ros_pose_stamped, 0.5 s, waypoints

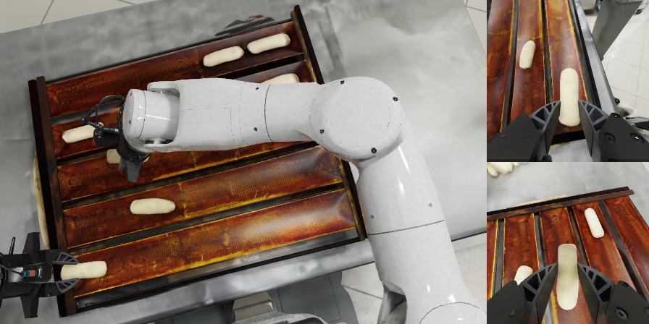R 429 180 110, 10 45 -88, 97 -22 0, 31. L 217 327 107, -7 -50 -86, -99 14 0, 32. Camera 153 -6 940, 24 -6 -97, -24 -97 0
right_pose: {position: {x: 0.4286, y: 0.1799, z: 0.1104}, orientation: {x: -0.759, y: -0.605, z: -0.188, w: 0.150}}
right_gripper: {position: 0.0307}
left_pose: {position: {x: 0.2166, y: 0.3272, z: 0.1074}, orientation: {x: 0.633, y: -0.729, z: 0.171, w: 0.197}}
left_gripper: {position: 0.0322}

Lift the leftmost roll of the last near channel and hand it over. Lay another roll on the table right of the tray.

right_pose: {position: {x: 0.3951, y: 0.0084, z: 0.1463}, orientation: {x: -0.741, y: -0.625, z: -0.189, w: 0.156}}
right_gripper: {position: 0.0288}
left_pose: {position: {x: 0.2668, y: 0.1735, z: 0.1459}, orientation: {x: 0.647, y: -0.697, z: 0.211, w: 0.224}}
left_gripper: {position: 0.0304}
